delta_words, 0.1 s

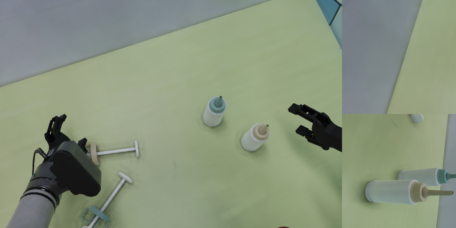R 261 741 191, -56 62 55, -43 -78 45, 62. L -210 777 176, 3 70 72, 52 60 -60, 62. Camera 894, 0 96 27, 100 0 0

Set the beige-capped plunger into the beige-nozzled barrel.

R down 1 near 26 tipaway 8 ccw 10 tipright 8 L left 8 up 7 near 7 tipnear 10 cw 7 tipleft 7
